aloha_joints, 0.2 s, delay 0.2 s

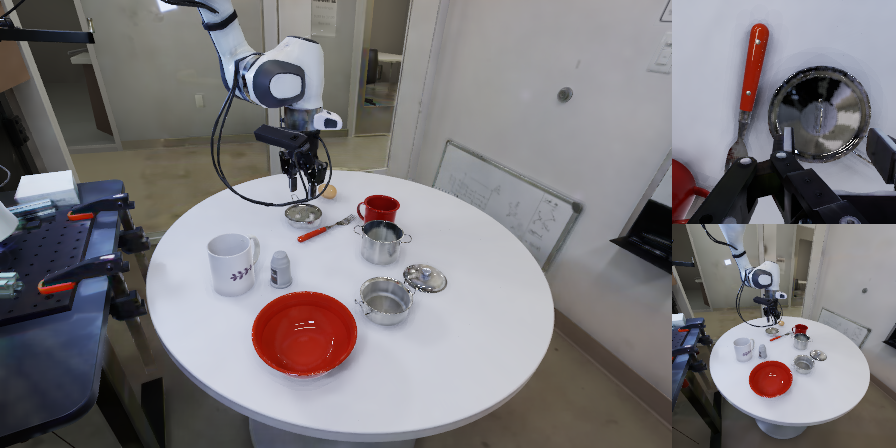R joints 11 43 1 -112 -4 155 -15, 585 132 91, -1 0 -100, -50 86 0, 56. Camera 325 -593 469, 38 76 -52, 91 -41 6
[0.194, 0.756, 0.018, -1.952, -0.063, 2.708, -0.256, 0.64]

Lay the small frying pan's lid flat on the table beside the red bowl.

[0.196, 0.831, 0.016, -1.914, -0.060, 2.756, -0.249, 0.36]
